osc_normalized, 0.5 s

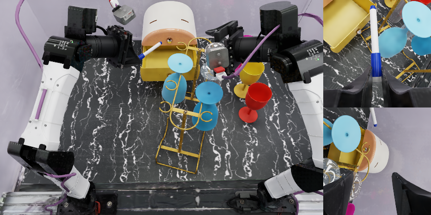R 314 -93 437, 40 82 -41, 51 17 84, 60. L 343 110 360, 45 -73 -51, -74 -63 24, 14. Camera -173 23 951, 51 2 -86, -1 -100 -3

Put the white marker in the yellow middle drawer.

[-0.056, -0.320, -0.052, 0.113, 0.218, -0.283, -0.32, 0.321, -0.063, -0.301, 0.250, -0.158, -0.197, 1.00]
